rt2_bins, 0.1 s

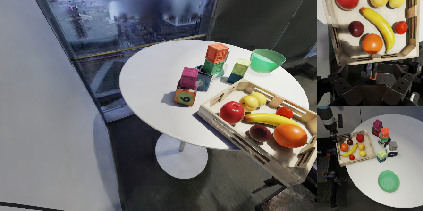R 271 105 177, 0 0 -100, 8 -100 0, 84. Camera 284 534 378, 63 -28 -73, -41 -91 -1

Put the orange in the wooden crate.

0 128 128 128 128 128 128 1
